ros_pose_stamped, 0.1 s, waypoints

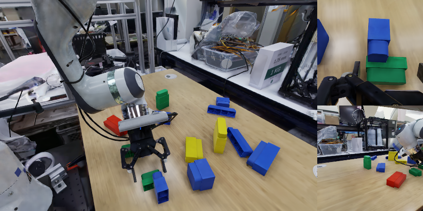R 330 -146 33, -19 -68 -70, -96 27 0, 87. Camera 214 -398 474, 44 71 -55, 83 -55 -4
pose: {position: {x: 0.3298, y: -0.1458, z: 0.0333}, orientation: {x: 0.558, y: -0.735, z: 0.231, w: 0.308}}
gripper: {position: 0.0868}

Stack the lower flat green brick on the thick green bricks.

pose: {position: {x: 0.3316, y: -0.1533, z: 0.0194}, orientation: {x: 0.554, y: -0.739, z: 0.228, w: 0.308}}
